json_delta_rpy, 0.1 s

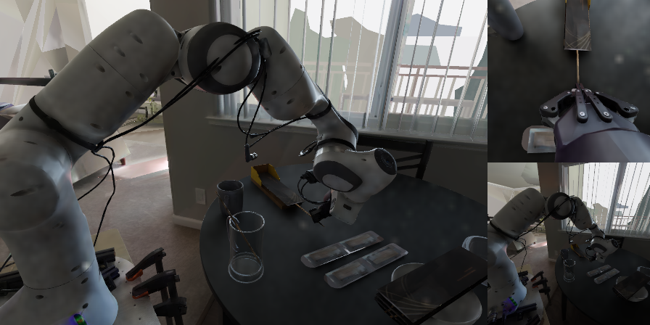R 677 0 38, 8 58 -81, 99 -15 0, 5. Camera 52 -504 562, 51 76 -39, 83 -56 1

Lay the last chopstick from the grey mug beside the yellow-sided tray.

{"arm": {"grip": 0.00}}
